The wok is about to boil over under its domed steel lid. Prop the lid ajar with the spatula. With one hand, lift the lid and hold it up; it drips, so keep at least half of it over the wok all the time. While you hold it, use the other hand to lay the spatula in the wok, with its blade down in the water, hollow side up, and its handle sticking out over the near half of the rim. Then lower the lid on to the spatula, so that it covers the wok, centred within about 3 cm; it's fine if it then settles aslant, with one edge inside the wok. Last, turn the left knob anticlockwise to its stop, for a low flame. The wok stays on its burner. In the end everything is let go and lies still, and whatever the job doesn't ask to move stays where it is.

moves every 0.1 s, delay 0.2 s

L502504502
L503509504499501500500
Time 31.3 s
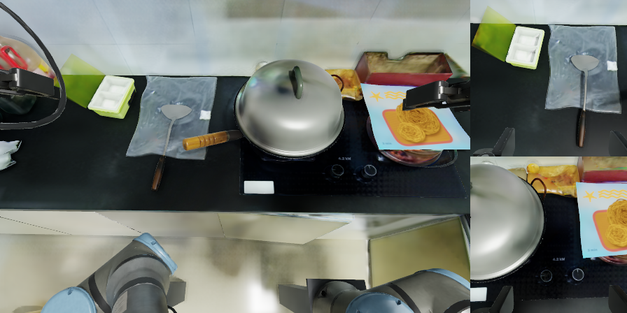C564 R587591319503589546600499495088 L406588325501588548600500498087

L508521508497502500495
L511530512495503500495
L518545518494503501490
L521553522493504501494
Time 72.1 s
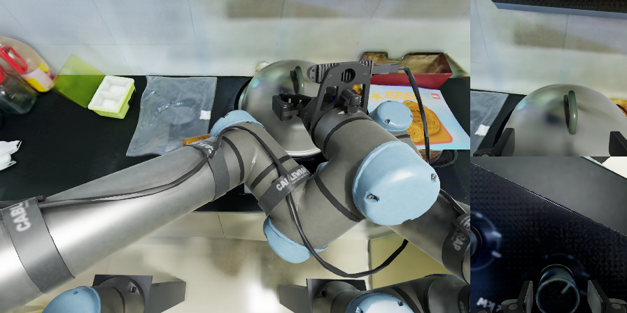C564 R582687325499600499409499459055 L533598336496549587600496507088

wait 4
R500495500501500501500
R500490500502500502500
R502480496505500504500
R505475493506500505500
R515470481506500505519
R524470472504500504519
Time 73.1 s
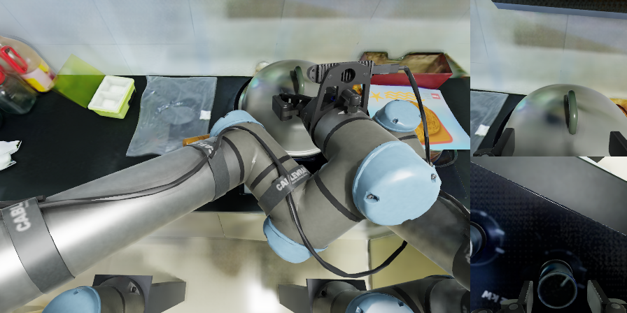C564 R582682325496600503409498459055 L533598336496549587600496507088

R527473467504500504529
R524476471503500503516
R516484480502500502514
R511489486501500501500
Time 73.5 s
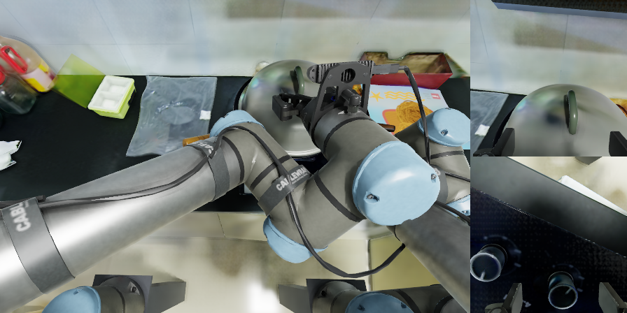C564 R589672317492599508409496458074 L533598336496549587600496507088

R504497494
R502499497
hold
hold
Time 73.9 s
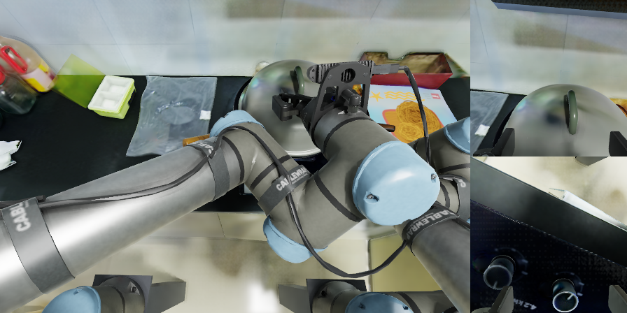C564 R594668312490599511409495458088 L533598336496549587600496507088

hold
hold
hold
hold
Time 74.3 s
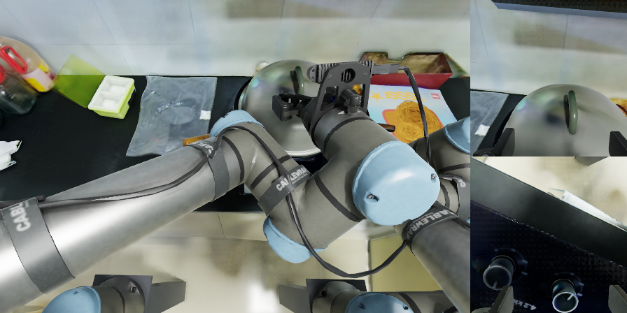C564 R594668311490599511409495458088 L533598336496549587600496507088

hold
hold
hold
hold
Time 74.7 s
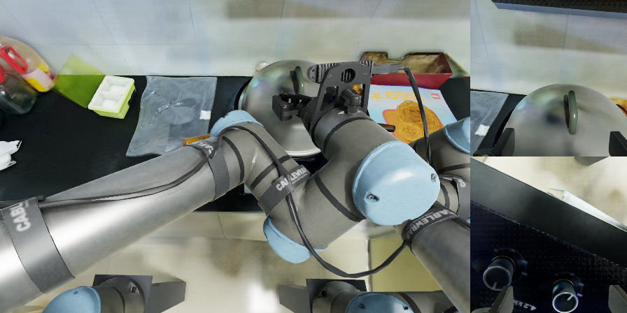C564 R594668311489599511409495458088 L533598336496549587600496507088

hold
hold
hold
hold
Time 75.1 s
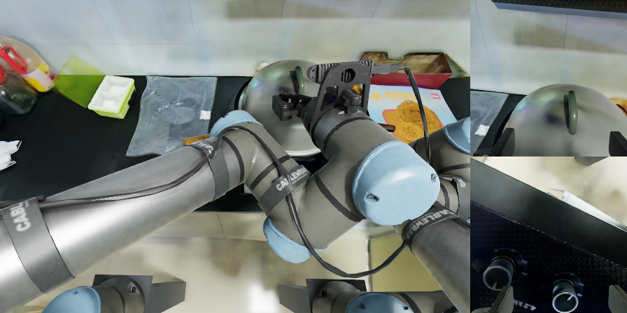C564 R594668311489599511409495458088 L533598336496549587600496507088

done
